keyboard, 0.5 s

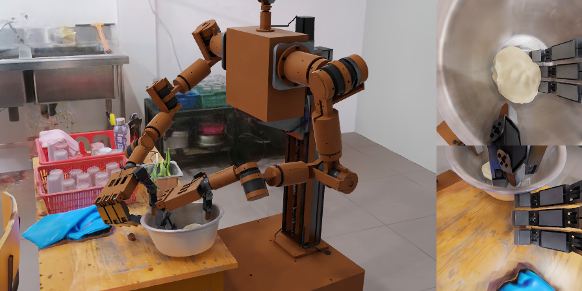R -240 823 1543, 64 75 18, 71 -67 22, 13, tips -144 -55 125, -115 -79 119, -89 -101 115, -69 -127 103. L -68 842 1545, 57 82 0, -68 47 -57, 65, tips -132 55 132, -168 136 122, -140 161 118, -104 177 117. Base. Camera 913, 0 34 94, 100 0 0

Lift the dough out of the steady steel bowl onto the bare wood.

R> x2 L> d1 r4 s3 l1 x1 index 1 -1 1 middle 2 -1 4 ring -2 2 0
